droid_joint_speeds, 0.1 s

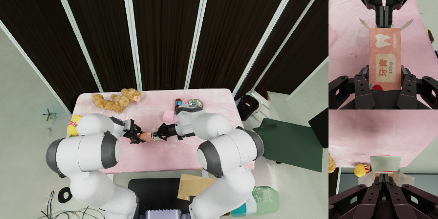R joints 22 6 -3 -144 88 121 -12, 394 63 170, -5 88 -47, -100 -7 -1, 1. L joints -16 -1 22 -153 -64 126 99, 386 148 134, 4 -74 -67, -100 -6 0, 44. Camera -116 16 1197, 57 0 -82, 3 -100 2

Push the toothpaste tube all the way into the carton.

[0.03, 0.03, 0.00, 0.02, 0.04, 0.02, -0.01, 1.00, 0.00, 0.00, 0.00, 0.00, 0.00, 0.00, 0.00, 0.96]
